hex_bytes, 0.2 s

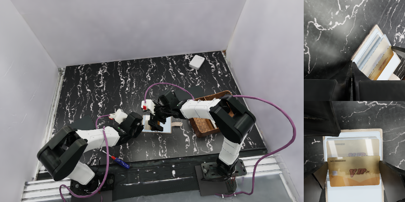R -16 858 418, -73 68 4, 6 0 100, 85. L -80 873 393, 11 75 65, 61 -57 55, 0. Camera 891, -2 84 54, 100 2 0

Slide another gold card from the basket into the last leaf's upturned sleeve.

7E37FB7EC8008008001D0800800800800800800FFF
